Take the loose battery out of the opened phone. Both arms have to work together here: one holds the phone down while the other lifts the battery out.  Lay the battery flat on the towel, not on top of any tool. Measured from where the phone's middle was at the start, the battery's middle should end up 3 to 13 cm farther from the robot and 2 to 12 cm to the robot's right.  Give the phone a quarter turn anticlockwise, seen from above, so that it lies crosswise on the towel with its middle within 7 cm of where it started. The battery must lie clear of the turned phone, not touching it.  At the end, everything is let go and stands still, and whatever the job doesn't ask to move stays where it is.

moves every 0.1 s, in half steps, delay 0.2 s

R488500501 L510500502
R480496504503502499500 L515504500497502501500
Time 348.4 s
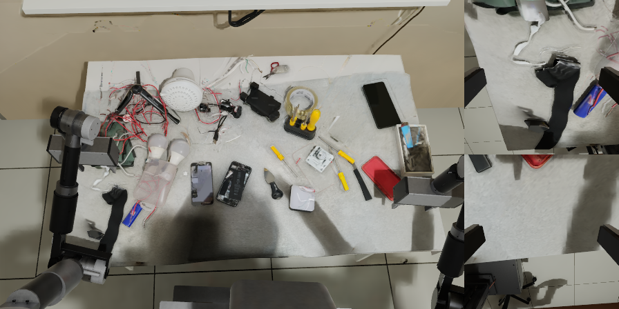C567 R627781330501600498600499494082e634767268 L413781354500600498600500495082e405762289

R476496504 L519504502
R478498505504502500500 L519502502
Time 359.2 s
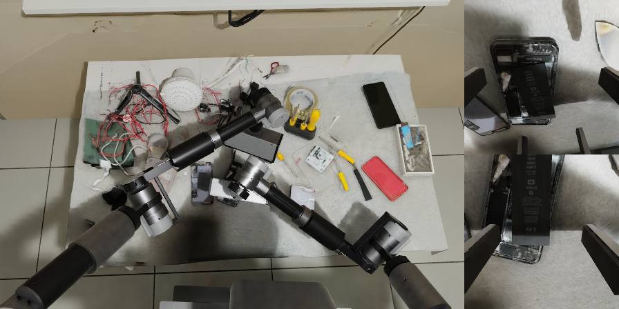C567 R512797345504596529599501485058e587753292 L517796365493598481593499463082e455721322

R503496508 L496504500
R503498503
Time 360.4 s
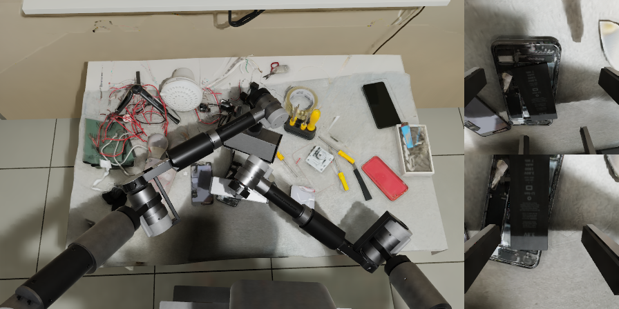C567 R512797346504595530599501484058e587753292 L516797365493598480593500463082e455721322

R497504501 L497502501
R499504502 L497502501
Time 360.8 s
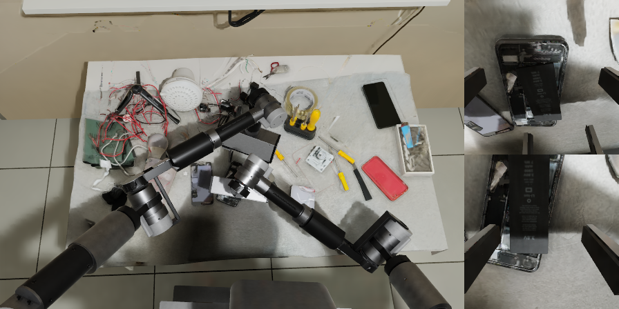C567 R513798347504595530599501484058e587753293 L515798365492598480593500463082e455721322

R500502504 L497504501
R498502504 L496504500
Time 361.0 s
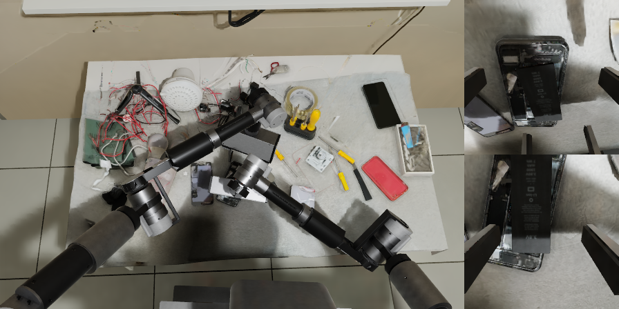C567 R512798347504595530599501484058e587753293 L515798365492598480593500463082e454721322

R498502504 L496504498
R499504502 L496504498
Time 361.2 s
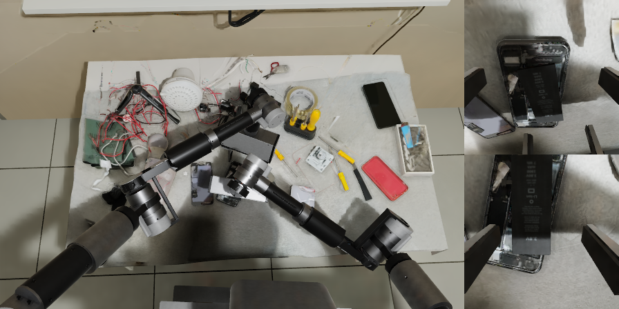C567 R512798347504595530599501484058e588752294 L515798365493598480593499463082e453722322

R497504501500502500500 L496502498
R497504503 L497502501
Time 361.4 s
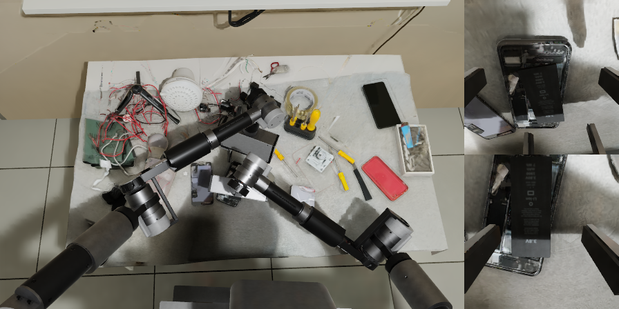C567 R512798348504595530599501484058e588752294 L514798365493598480593499463082e453722322

L497502501
L498502499
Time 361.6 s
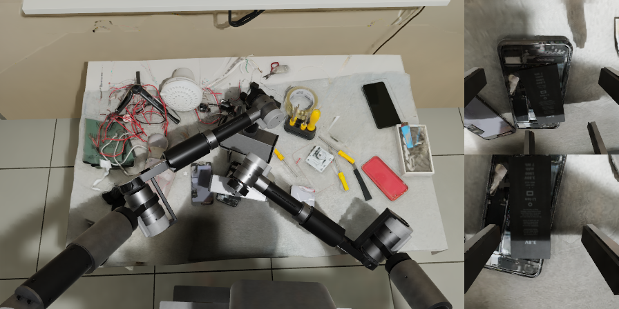C567 R512799348505595530599501483058e587752294 L514799365493598480593499462082e453723322

R499502502 L498504499
R498504504 L497504501
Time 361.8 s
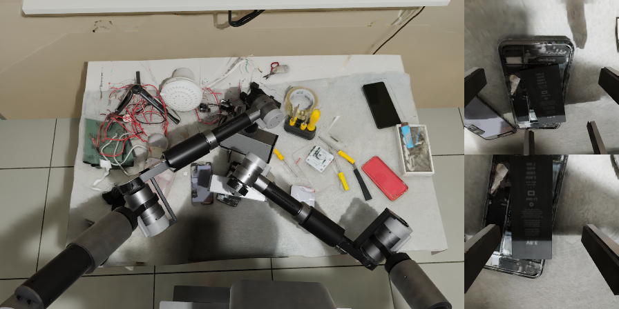C567 R512799348505595529598501483058e587752294 L514799365493598480593499463082e452723322

R499504502 L496502500
R499502502 L496502498
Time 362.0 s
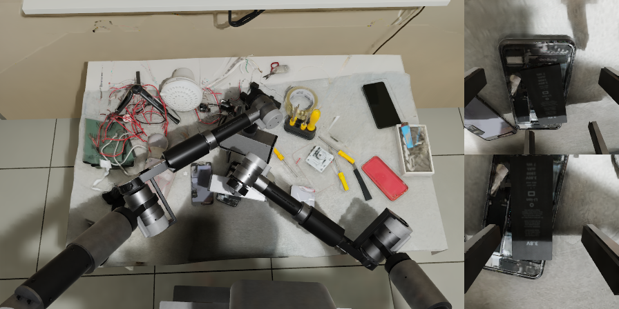C567 R512799348505595530598501483058e587752294 L514799365493598480593499463082e452723322

R498502504 L498504499
R498504504 L497504501500502500500
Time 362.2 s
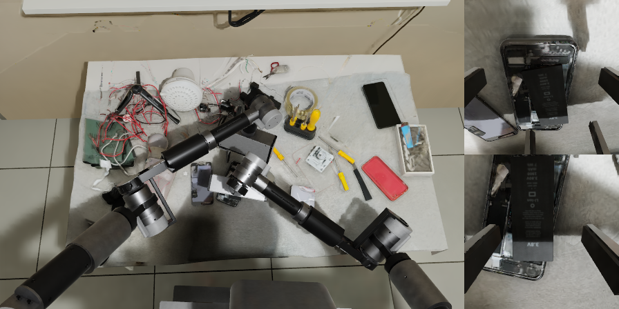C567 R512799348505595530598501483058e587752294 L513799365493598480593499463082e452723322

hold
L498502499
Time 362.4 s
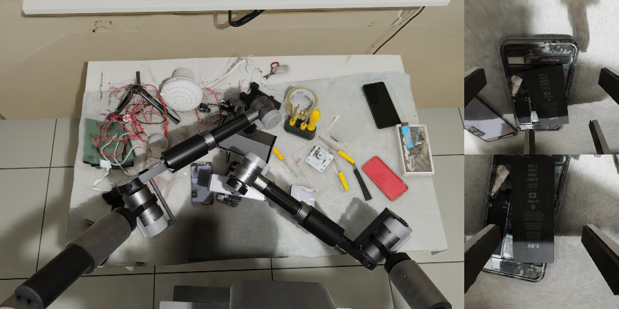C567 R512800348505595530598501482058e587752294 L513800365493598480593499462082e452723322

R499502502 L498504499
R498504504 L498504499
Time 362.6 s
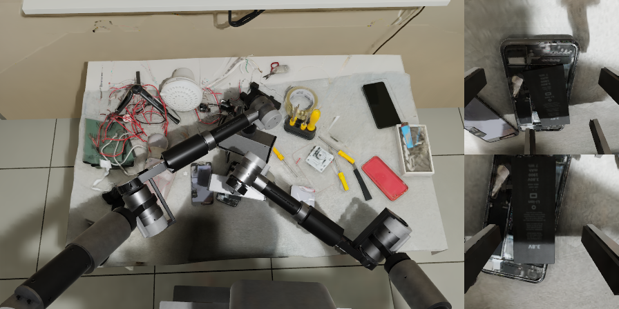C567 R511800349505595530598501482058e587752294 L513800365493598480592499462082e452724322

R498504504 L498504499
R499504502 L496504498
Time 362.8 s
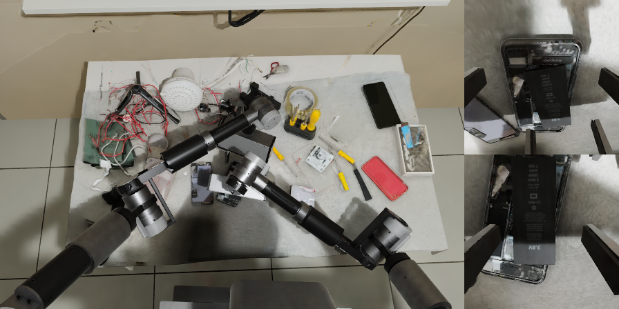C567 R511800349505595530598501482058e587752294 L513800365493598480592499462082e451724322

R499502502 L497504501
R498502504 L498504499
